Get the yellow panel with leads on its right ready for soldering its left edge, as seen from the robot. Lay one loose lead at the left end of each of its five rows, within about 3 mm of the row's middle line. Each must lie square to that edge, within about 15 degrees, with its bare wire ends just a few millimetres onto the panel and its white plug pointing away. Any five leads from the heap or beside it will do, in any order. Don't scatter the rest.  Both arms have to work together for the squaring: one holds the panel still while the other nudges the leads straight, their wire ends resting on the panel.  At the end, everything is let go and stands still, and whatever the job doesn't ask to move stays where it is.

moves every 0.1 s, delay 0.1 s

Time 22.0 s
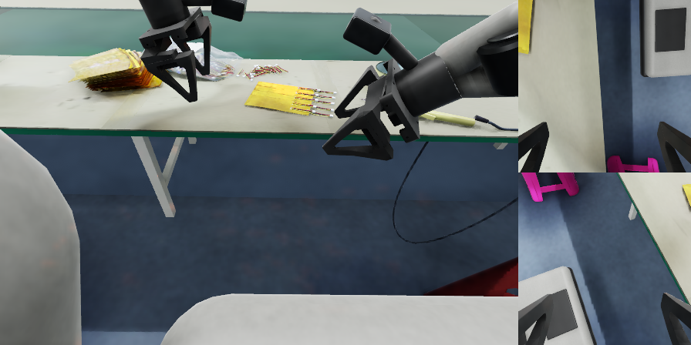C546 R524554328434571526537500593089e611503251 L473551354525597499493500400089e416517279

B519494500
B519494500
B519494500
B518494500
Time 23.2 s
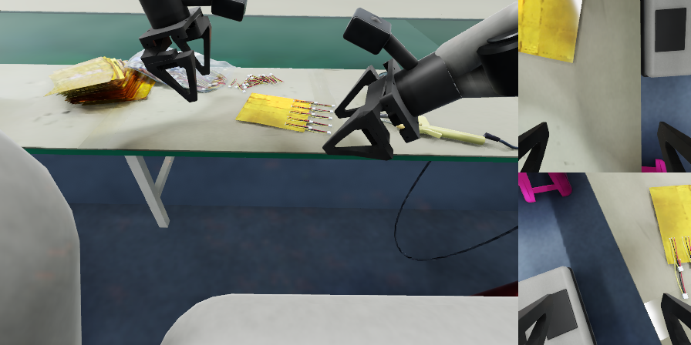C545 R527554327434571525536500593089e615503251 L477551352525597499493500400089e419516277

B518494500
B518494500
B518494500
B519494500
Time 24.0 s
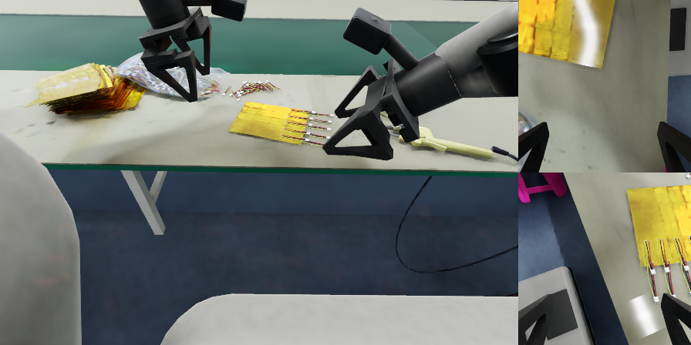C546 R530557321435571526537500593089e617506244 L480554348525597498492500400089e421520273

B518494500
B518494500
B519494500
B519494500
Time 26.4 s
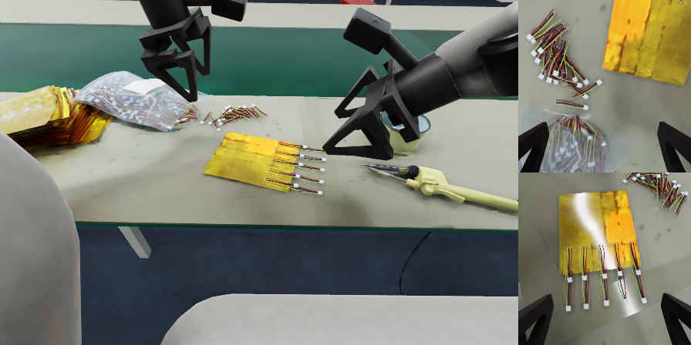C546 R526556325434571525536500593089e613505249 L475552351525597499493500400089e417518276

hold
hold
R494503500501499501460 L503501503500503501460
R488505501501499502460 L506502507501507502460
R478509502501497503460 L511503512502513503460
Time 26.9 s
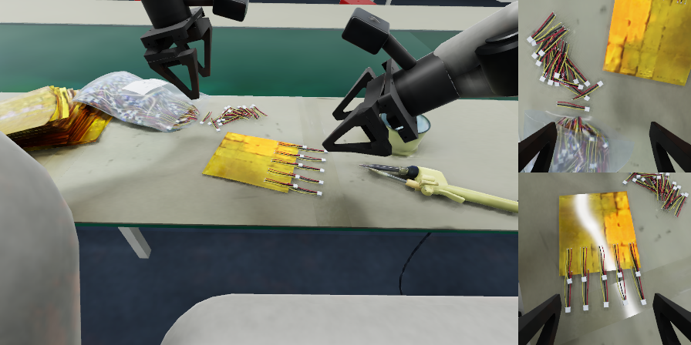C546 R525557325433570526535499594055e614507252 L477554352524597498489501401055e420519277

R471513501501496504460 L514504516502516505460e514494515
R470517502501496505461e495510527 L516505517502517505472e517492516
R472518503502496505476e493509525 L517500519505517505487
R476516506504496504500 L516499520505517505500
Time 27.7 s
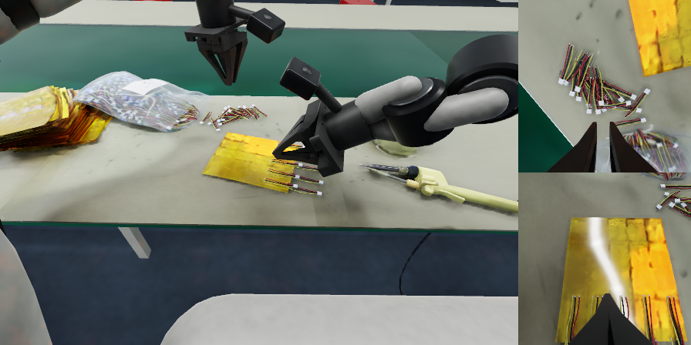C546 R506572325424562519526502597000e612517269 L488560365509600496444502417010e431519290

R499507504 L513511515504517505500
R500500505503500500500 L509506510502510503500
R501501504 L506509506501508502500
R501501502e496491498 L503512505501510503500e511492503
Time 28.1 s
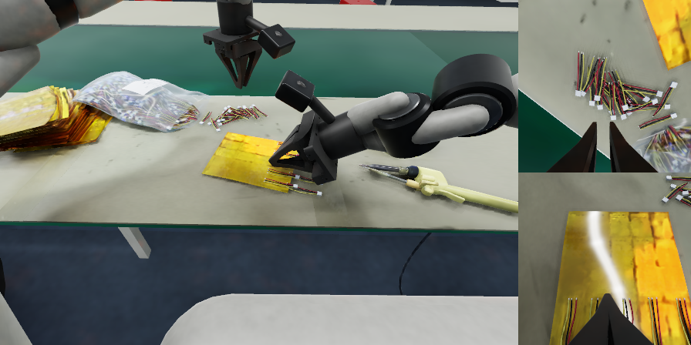C546 R506574326424562520525501597000e611517271 L492563369503600499430501429010e437518294

R501501502e495489497 L502511504501507502500e511487500
R500498503 L503506503
R500497503 L504500503
L502507502
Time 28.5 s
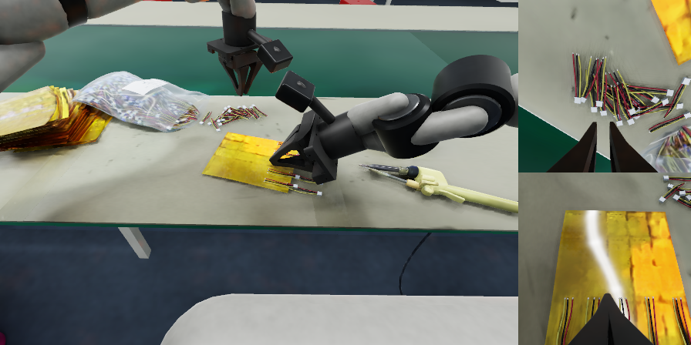C546 R506574327424562521526499597000e610515270 L492566370500600500426501433010e440516295

L501508502e507489498
Re495490497 L501509501e509487498
Re494488497 L502503501
R499497500 L504499502
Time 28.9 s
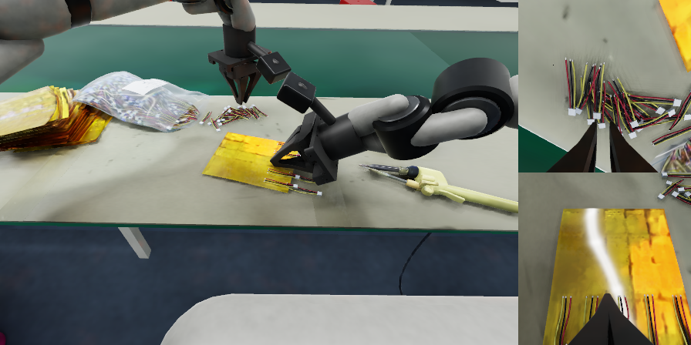C546 R507575327425562521527500596000e609513270 L492570370500600500426500433010e441514294

R498498500 L502503500
L501502500e505494499
L500502500e505494499
L501499501
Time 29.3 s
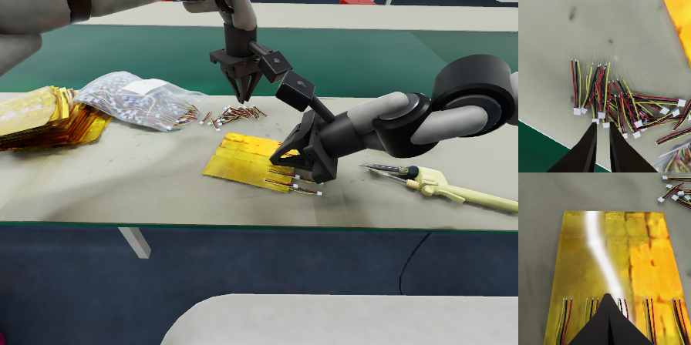C546 R506574327424562521526499597000e609512270 L492572370500600499426499433010e442513294

L503496502
L502498501
hold
hold
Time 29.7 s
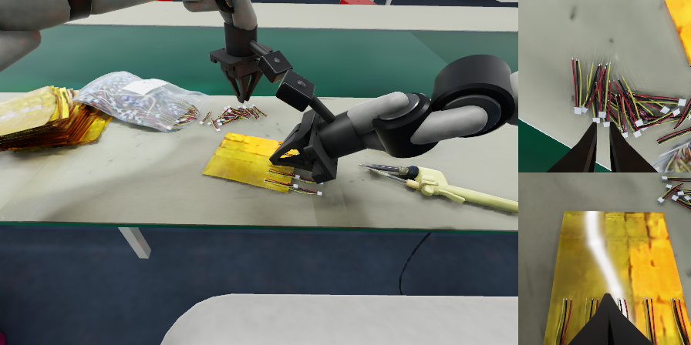C546 R506574327424562521526499597000e608512270 L492571370501600500426500433010e443512294

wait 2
R501501500 L501503500500501500500
R500503499 L501506500
R500503499 L500506500
R501502500 L500506499e506494499
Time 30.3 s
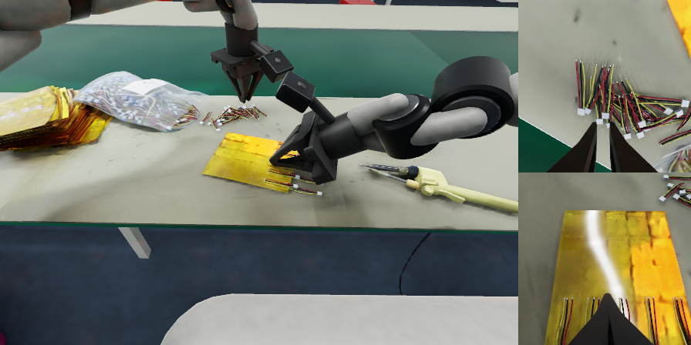C546 R506574326424562520526500597000e608512270 L493571370502600501425502434010e443512294

R501502501e497494499 L500507499e506493499
R501503501e496493499 L501504500
L502499501
R500500500
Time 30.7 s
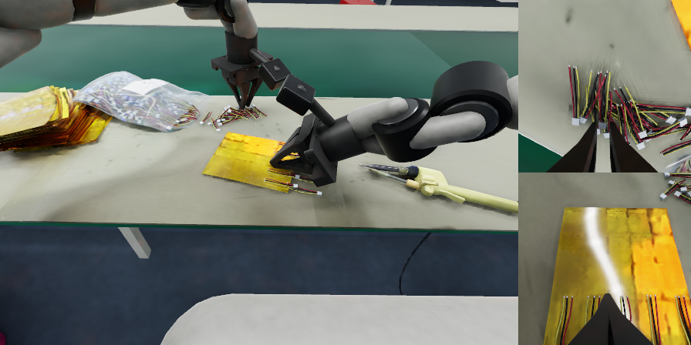C546 R506575327424562521526500597000e607511269 L493574370501600500425501434010e444511294

R500501499
Le505495499
Le505495499
hold
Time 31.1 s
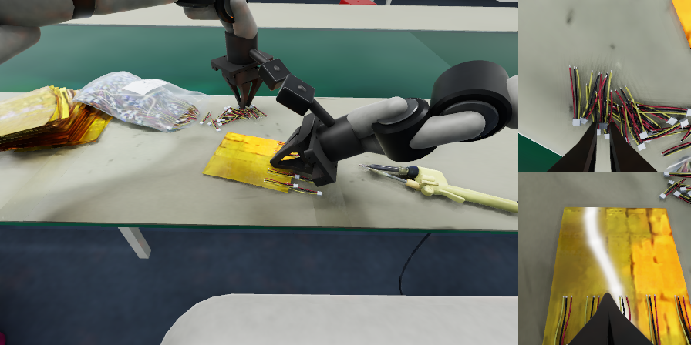C546 R506575327424562521526500597000e607510269 L492575370501600500425500434010e445510294

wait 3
L499502500
L498503500
L498504500
L498504500
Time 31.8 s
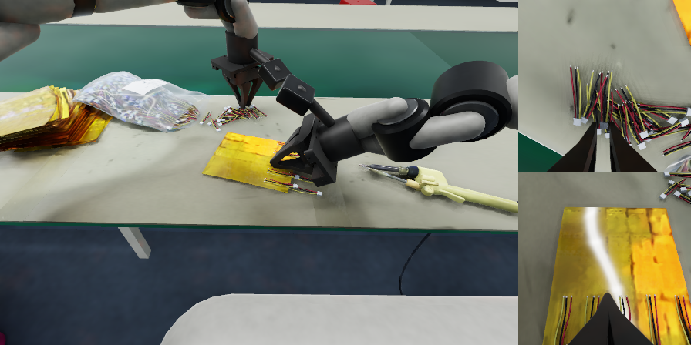C546 R506575327424562521526500597000e607510269 L493574370501600500425501434010e445510294

L498503500
L498502500e503496499
L498502500e504496499
hold
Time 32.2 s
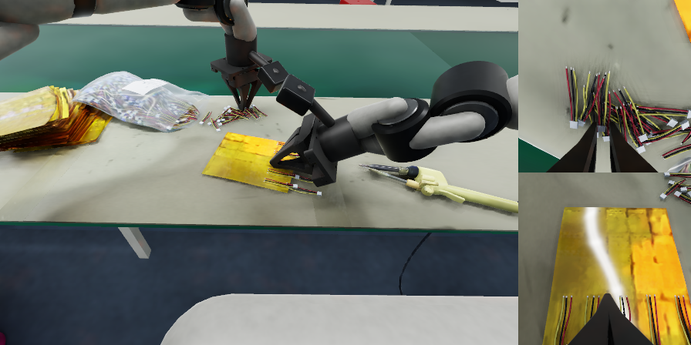C546 R506575327424562521526500597000e607510269 L492576370500600500425500434010e445509293

hold
hold
hold
hold
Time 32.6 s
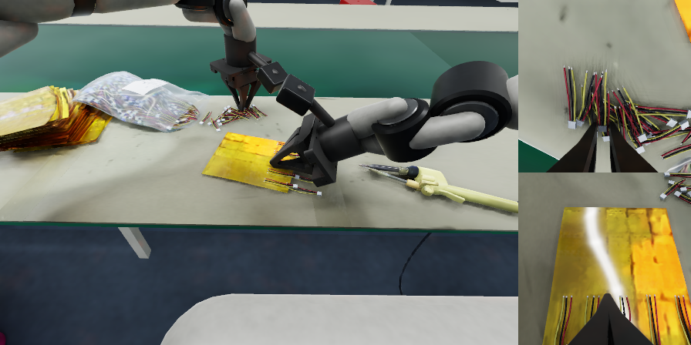C546 R506575327424562521526500597000e607510269 L492575370501600500425501434010e446509293

hold
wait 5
L502501500
L503503500
L503503500
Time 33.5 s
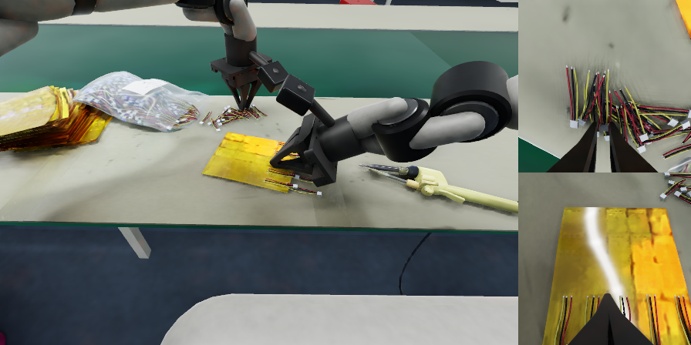C546 R506575327424562521526500597000e607510269 L493575370501600500425501434010e446509293

L501503500
L500502500
hold
L499501500500500501489
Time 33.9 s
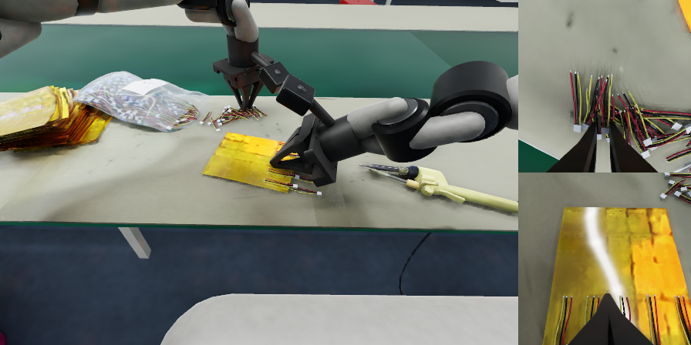C546 R506575327424562521526500597000e607510269 L493576370501600500425501434010e446509294

L499502500500500501489
L499502500500500501495
L500501500500499501495
L500500500500499500495
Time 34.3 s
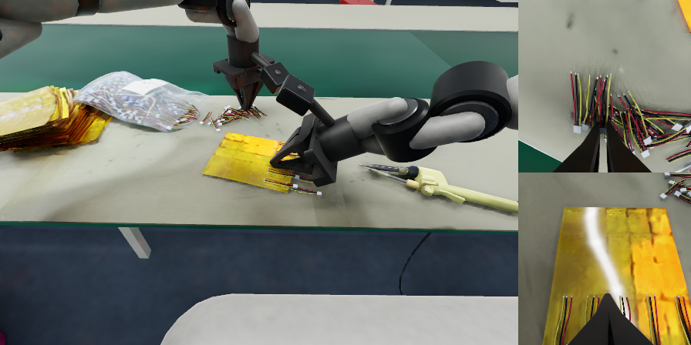C546 R506575327424562521526500597000e607510269 L493576370501600500425501434005e447509294

L499498500
L498494501
L498489502e505493498
L497486502e506492498
L498483503
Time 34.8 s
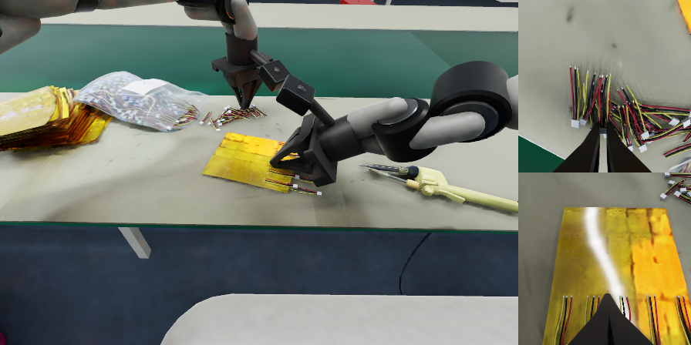C546 R506575327424562521526500597000e607510269 L492574371500600500426500433005e447508293

L501486502
L500491502
L501494501
L502497499
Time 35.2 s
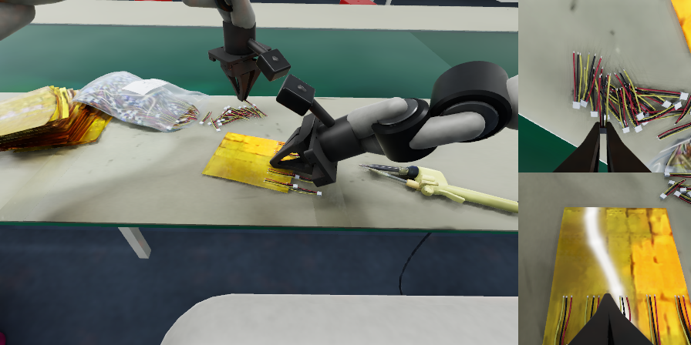C546 R506575327424562521526500597000e607510269 L491571371500600500426500433005e448506293

L501497499
L501497500
L501497500
L501497500
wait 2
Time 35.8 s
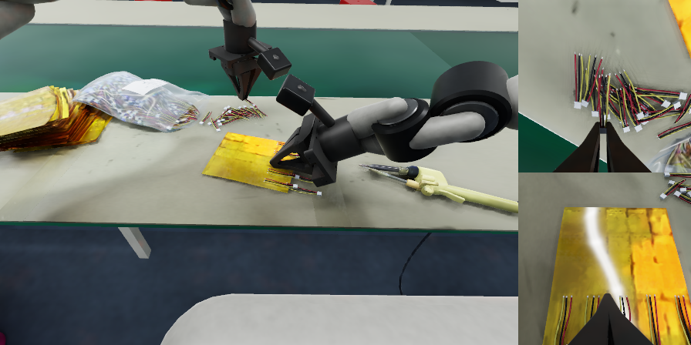C546 R506575327424562521526500597000e607510269 L492570371500600500425500433005e447506292

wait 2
L491500489500496500495
L483500478500492500495
L477499472501489501495
L476497472501488500495
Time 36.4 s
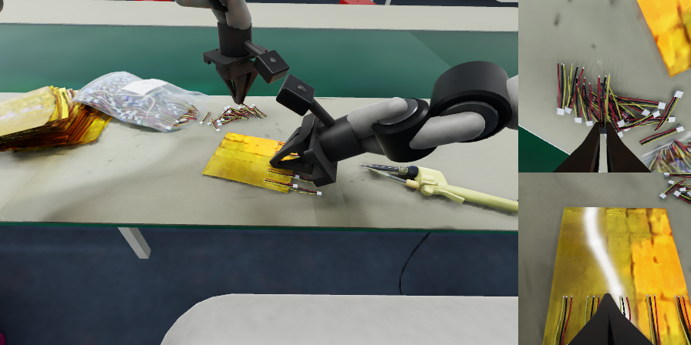C546 R506575327424562521526500597000e607510269 L487570364500600499431500428005e443503287

L478497470501489500495
L485498482501493500495
L486499482501492500495
L485501475501490500495
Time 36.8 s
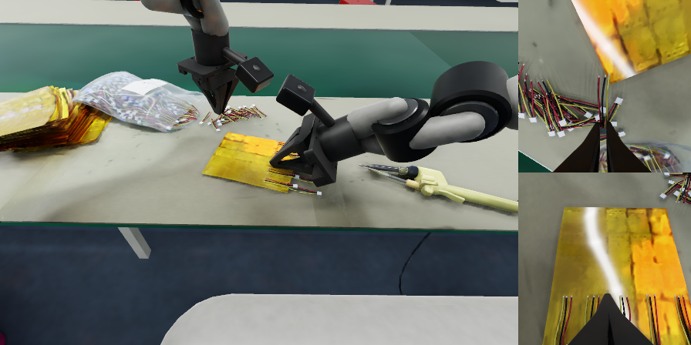C546 R506575327424562521526500597000e607510269 L481569355500600500440500420005e437498276

L481500467500489500495
L486498481501492500495
L488498481501492500495
L488502474501491500495
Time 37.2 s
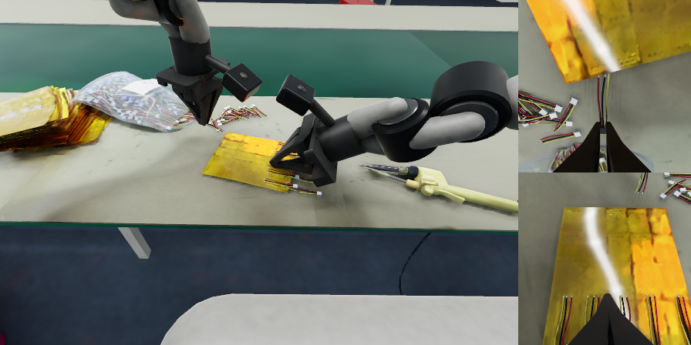C546 R506575327424562521526500597000e607510269 L475569345500600500450500413005e434495266

L487502471501491500495
L488499480501492500495
L492500483501493499495
L494503485501494500495
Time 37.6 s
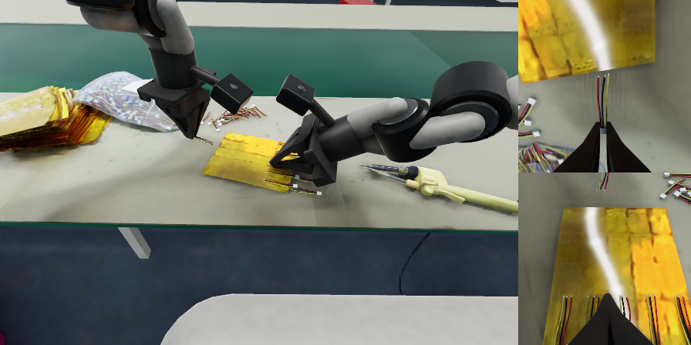C546 R506575327424562521526500597000e607510269 L471569335500600500459500409005e431494257

L494505487500495500495
L496503490501496500495
L496503491501497500495
L497503492500498500495
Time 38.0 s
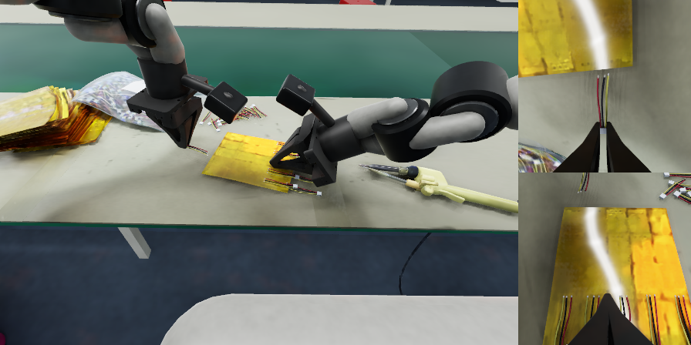C546 R506575327424562521526500597000e607510269 L469570331500600500464500407005e430493253

L498505495
L499508496
L500509497
L499507498
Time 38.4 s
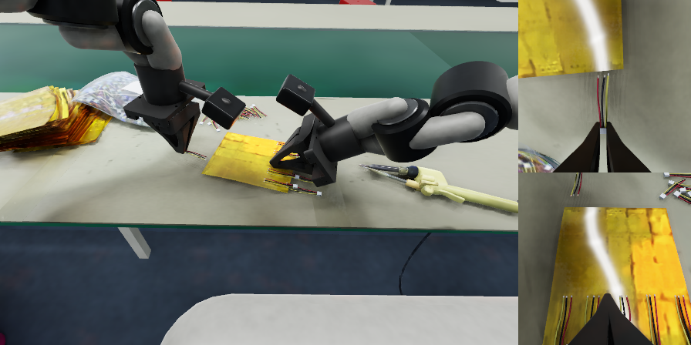C546 R506575327424562521526500597000e607510269 L469571329500600500464500407005e430494252

L499504498
L499503499
L499503499
L499503499
L499503499
L500502499
hold
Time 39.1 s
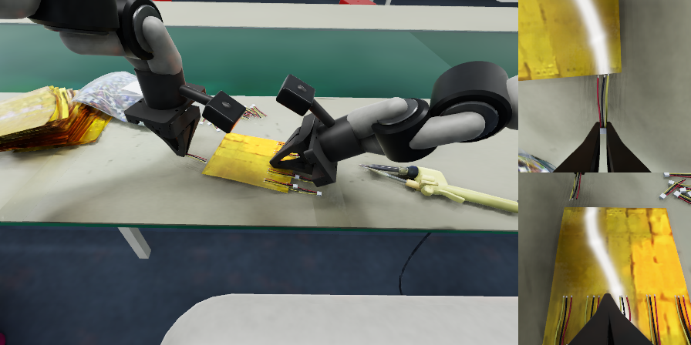C546 R506575327424562521526500597000e607510269 L469572329500600500465500406005e430494251

hold
L500504500500499500495
L500507499500498499495
L500508498
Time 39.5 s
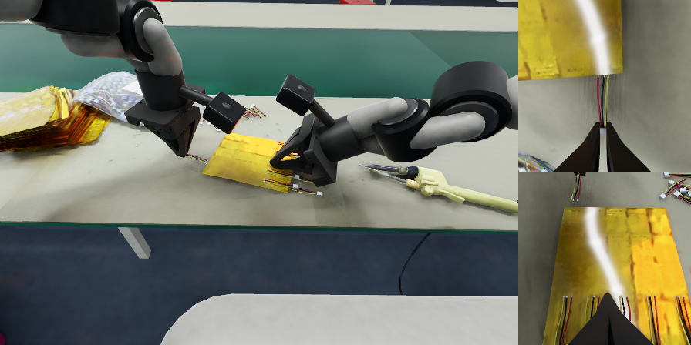C546 R506575327424562521526500597000e607510269 L469573329500600501466501406005e430494252

L500507499
L500506500500499500495
L500506499
L501505499
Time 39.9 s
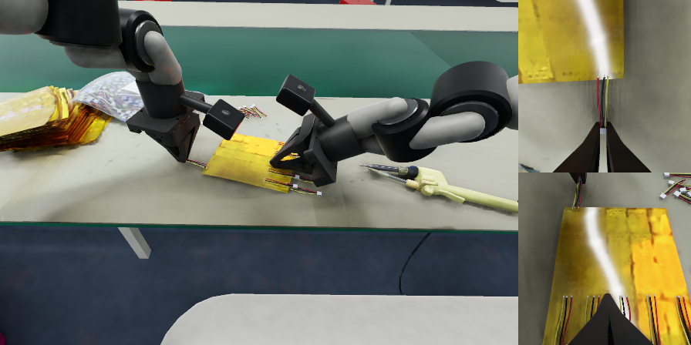C546 R506575327424562521526500597000e607510269 L468576329501600500468501405005e429494252

L501502499
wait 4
L502501500
L503500501
L503500501
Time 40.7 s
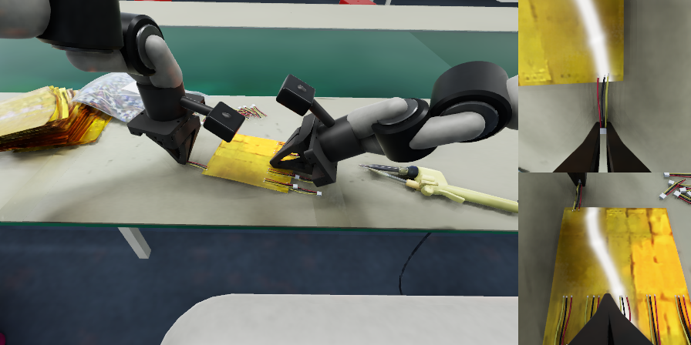C546 R506575327424562521526500597000e607510269 L469576329501600501468501405005e429494252

hold
hold
hold
L498500501500500500514
L494501501500499500506
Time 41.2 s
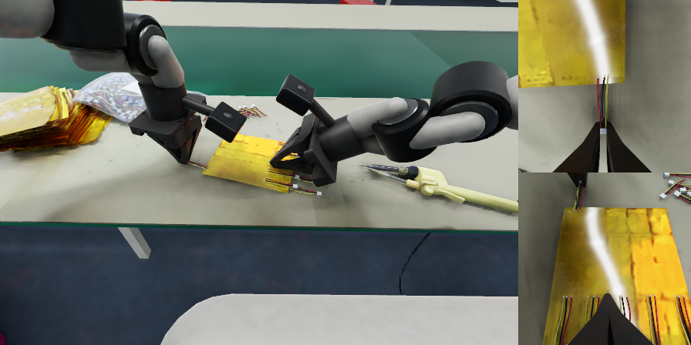C546 R506575327424562521526500597000e607510269 L469576329501600500468501405006e429494253

L494501500
L496499499
L497499499
L497498498
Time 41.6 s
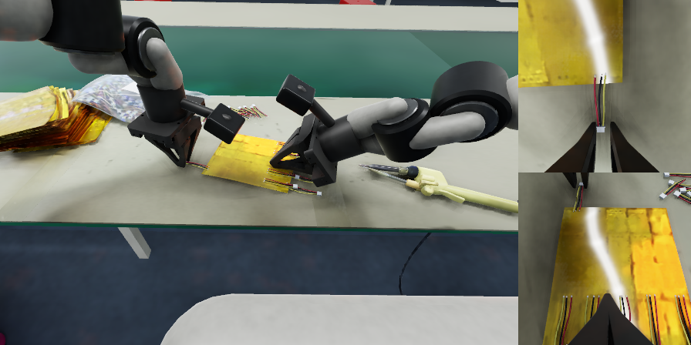C546 R506575327424562521526500597000e607510269 L468577328501600500469500405011e429495252

L496498496
L497499496
L498499498
L498499499
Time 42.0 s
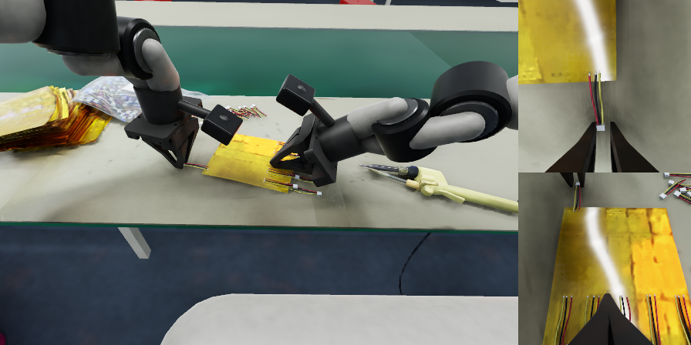C546 R506575327424562521526500597000e607510269 L468577327501600500469500405011e429495251

L498499499
hold
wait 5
L501500501500493500500
L502500503500484500500
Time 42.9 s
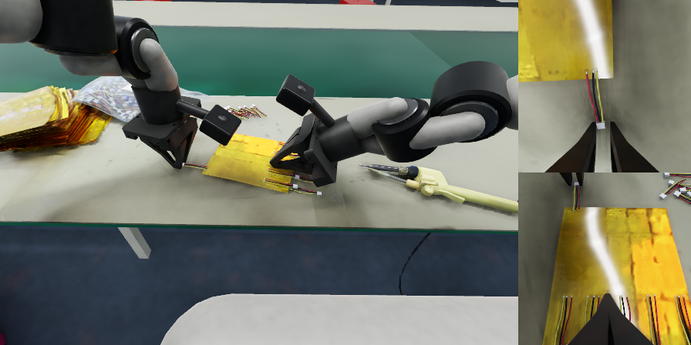C546 R506575327424562521526500597000e607510269 L467577327500600500472500404011e429495251

L503499503501488499500
L504500501
L503500501500500499489
L502500501500500500489
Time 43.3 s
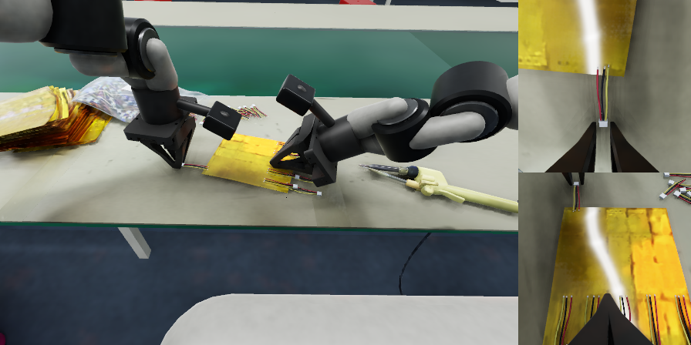C546 R506575327424562521526500597000e607510269 L467577327500600500482500402005e429494252

L502500501500500500495
L502500501500500499495
L501500501500499499495
hold
hold
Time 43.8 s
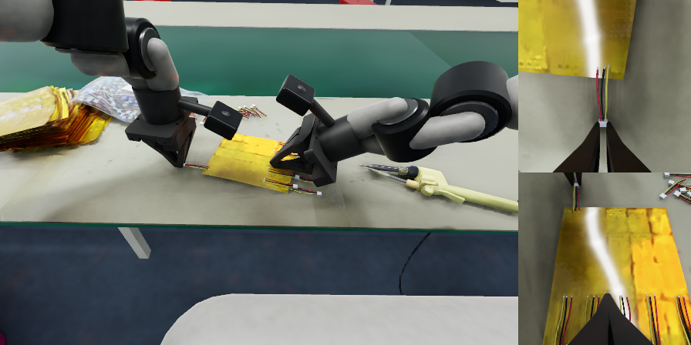C546 R506575327424562521526500597000e607510269 L467577327501600500482500402005e429494252

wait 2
L497499501500503500495
L494499502500505500495
L492500502500505501495
L492501501
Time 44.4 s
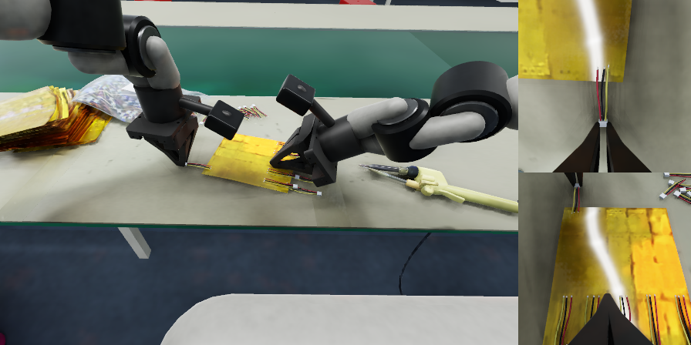C546 R506575327424562521526500597000e607510269 L467576328501600501476501403005e429494252

L496501499
L497501499
L497501499
L497501499
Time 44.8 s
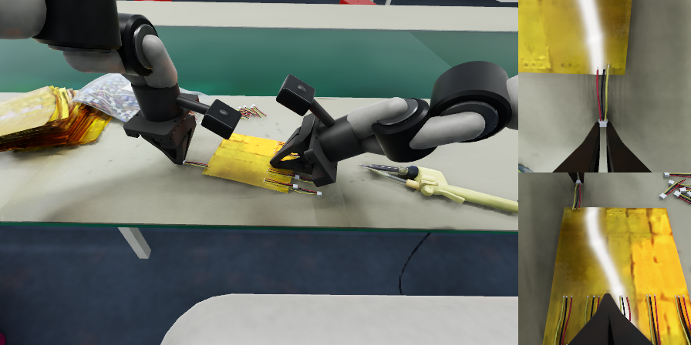C546 R506575327424562521526500597000e607510269 L467576328501600501476501403005e429494251

L497501499
hold
hold
hold
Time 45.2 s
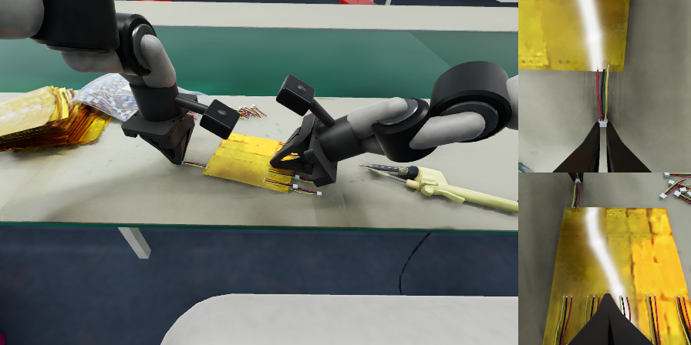C546 R506575327424562521526500597000e607510269 L466576328501600500476501403005e429495251

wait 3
L500501501
L501502501
L501502501500500500514
L501501501500500500506
hold
hold
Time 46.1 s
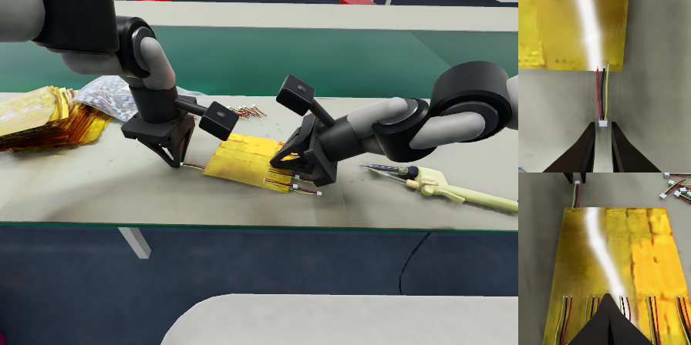C546 R506575327424562521526500597000e607510269 L466577328501600500476500403012e429495251

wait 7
L501498501
L501496501
L501496501500500500509
L501494501500500500509
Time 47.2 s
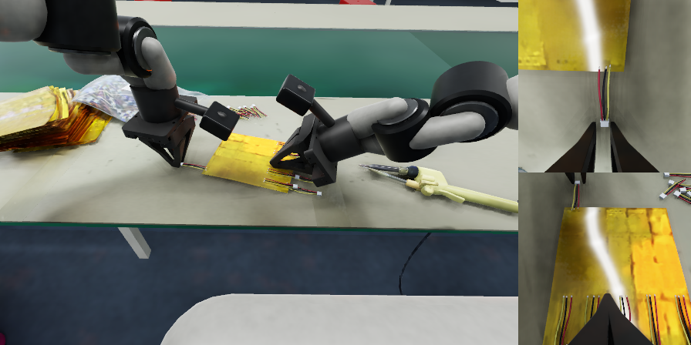C546 R506575327424562521526500597000e607510269 L466577328501600500476500403014e429494252

L501491501500500500506
L502489501
L507486511
L512486519
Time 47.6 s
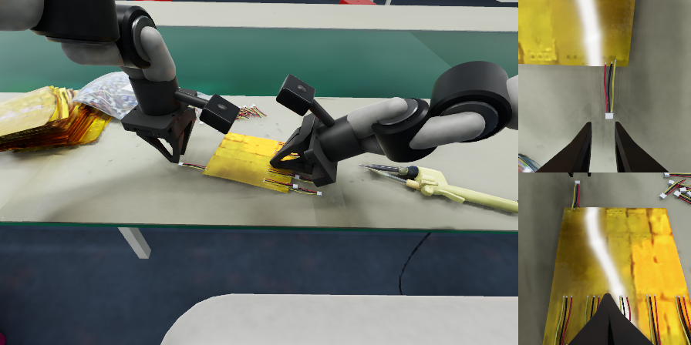C546 R506575327424562521526500597000e607510269 L467573331500600501476501403019e430494254

L517492526499500500492
L518501527498500500492
L518503529498500500494
L513502517
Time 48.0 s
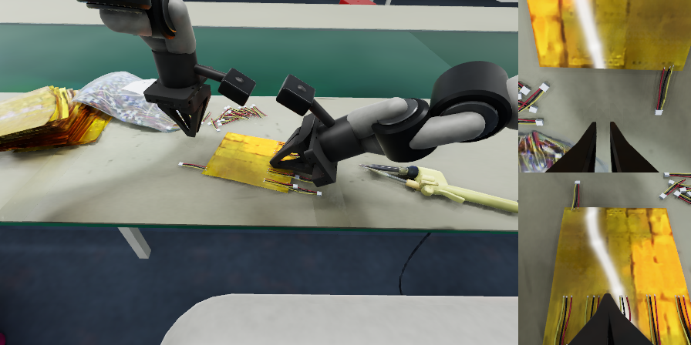C546 R506575327424562521526500597000e607510269 L473570343500600502476502403011e434494264

L513502517498504500500
L515500524499507500500
L519500529499509500500
L519502528499513500500e509514530
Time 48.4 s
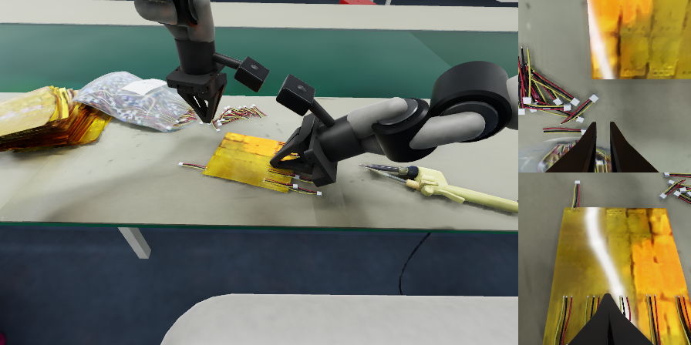C546 R506575327424562521526500597000e607510269 L479570353501600501469502405011e438496274

L517503528499514501500e509516529
L514504524498512501500
L510504512498508501500
L509501511499507500500
